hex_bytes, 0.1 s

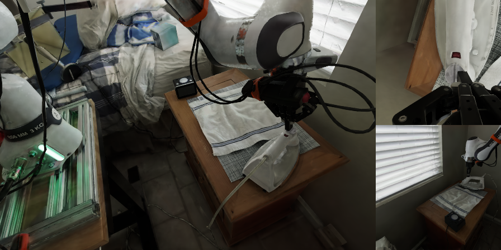R 228 428 350, 18 97 -19, -66 26 71, 0. Camera 832, -11 73 67, 99 15 0

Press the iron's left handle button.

7FE7FF7E6800800800FFA
